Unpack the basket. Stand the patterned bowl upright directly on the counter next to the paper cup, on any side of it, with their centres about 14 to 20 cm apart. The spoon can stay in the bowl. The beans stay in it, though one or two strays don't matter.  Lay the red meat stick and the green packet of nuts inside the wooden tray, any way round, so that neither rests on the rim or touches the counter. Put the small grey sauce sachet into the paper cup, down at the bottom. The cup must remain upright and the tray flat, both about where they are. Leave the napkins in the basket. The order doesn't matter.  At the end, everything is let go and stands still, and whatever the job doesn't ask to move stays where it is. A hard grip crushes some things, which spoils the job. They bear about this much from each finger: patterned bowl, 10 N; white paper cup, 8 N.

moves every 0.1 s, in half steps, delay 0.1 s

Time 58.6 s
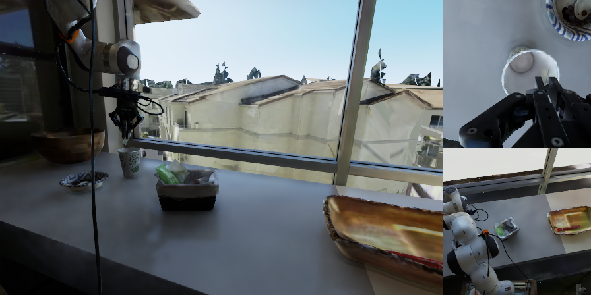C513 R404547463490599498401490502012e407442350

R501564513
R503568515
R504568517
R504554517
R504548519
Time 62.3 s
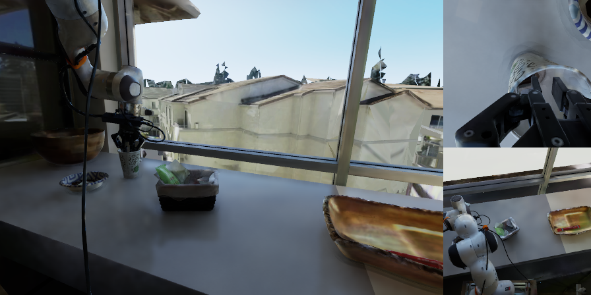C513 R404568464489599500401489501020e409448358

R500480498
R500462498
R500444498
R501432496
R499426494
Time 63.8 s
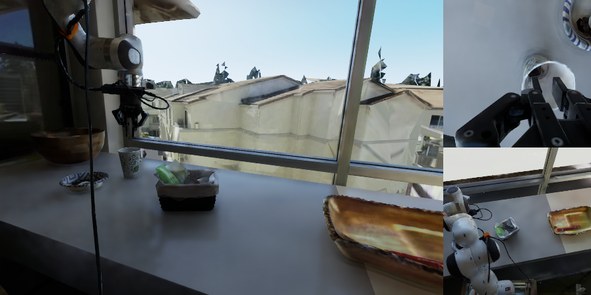C513 R412544457496600497400496501020e406440345

R576496411501500480500
R574496412501498480500
R573498414503498480500
R573500416504498482500
R572502418504498482500
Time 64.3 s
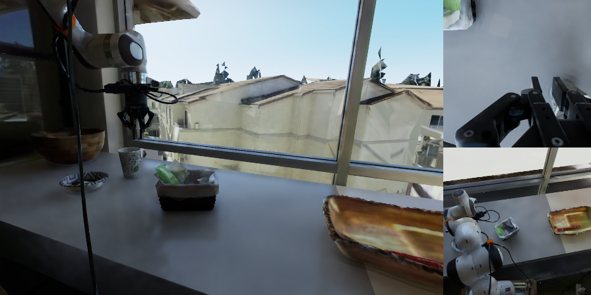C513 R426543442504600493400504501020e405436335

R572502420506498485500
R571502422506498485500
R568504425507498485500
R560504434507496485500
R552504444507496487500
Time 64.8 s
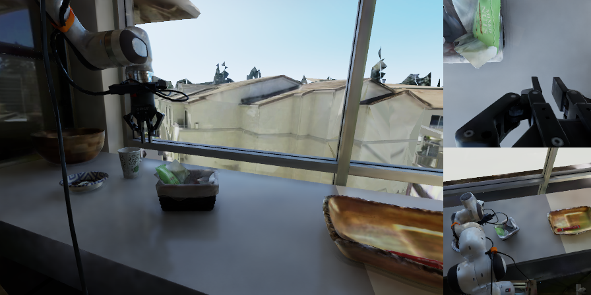C513 R438544429509599492400509502020e403434327

R534502461507496489500
R530502468509496490500
R527502473509496490500
R529502474509498490500
R529500474506498491500
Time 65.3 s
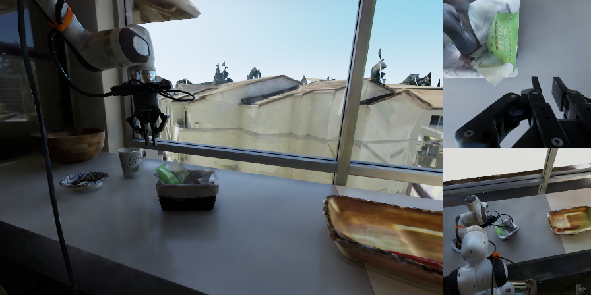C513 R442544424511599492401511501020e403433323

R526500477506498491500
R525500479506496491500
R525500479506496491500
R523500481506496491500
R520500484508496492500
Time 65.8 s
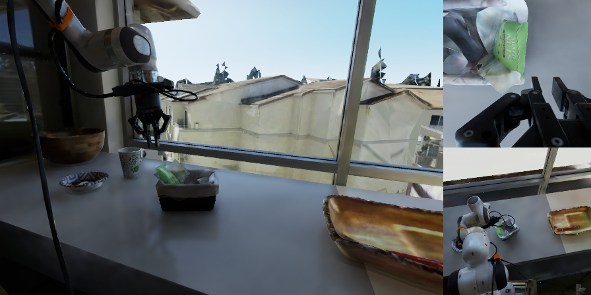C513 R445544421512599491401512501020e402433321

R517500489508496492500
R514500493508498492500
R512500494508498492500
R512500494508498492500
R512500494506498491500
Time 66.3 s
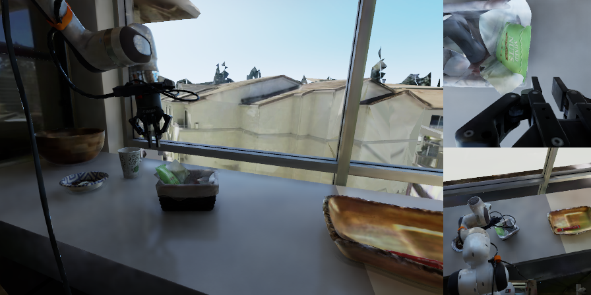C513 R446545420512599492401513501020e402432320

R508500494506498493500
R505498495505500495500
hold
hold
hold
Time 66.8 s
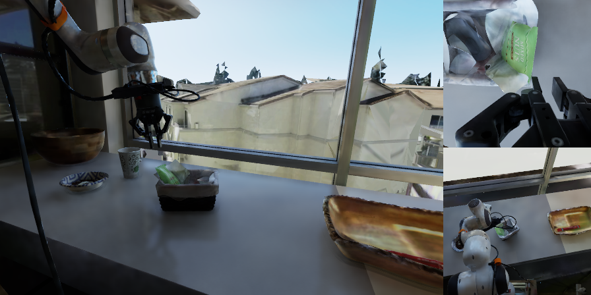C513 R447544419516599495401516500020e401432318

hold
R499502504
R499502504
R499502504
R499502504
R499502504
R499502504
R499502504
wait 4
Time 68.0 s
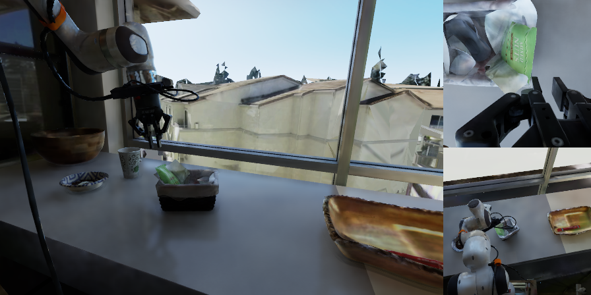C513 R447545419516599495401516501020e401432318

R502498502
R502498502
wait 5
R498504498494500488500
R497510493491502475500
R494516490488502464500
